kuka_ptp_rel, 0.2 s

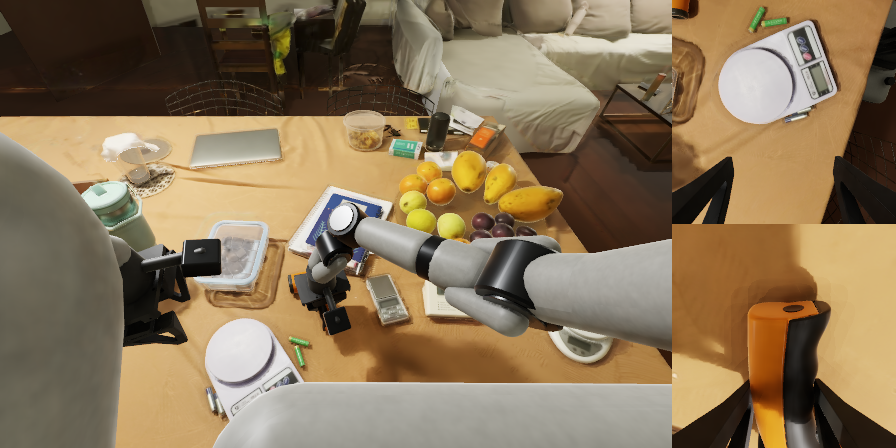R joints -30 -7 -52 -55 -97 -58 -56, 451 88 22, 6 -2 -100, -34 94 -4, 37. L joints -62 107 -82 -138 17 22 -45, 290 275 256, 6 -26 -96, -97 -25 1, 63. Torso joints 685. Base. Camera 63 59 669, 70 1 -71, 1 -100 0

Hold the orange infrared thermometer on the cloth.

R: PTP_REL {A1 -0.01, A2 0.04, A3 -0.08, A4 -0.22, A5 0.00, A6 0.25, A7 -0.24}
R: GRIP(54.1)
L: GRIP(62.3)
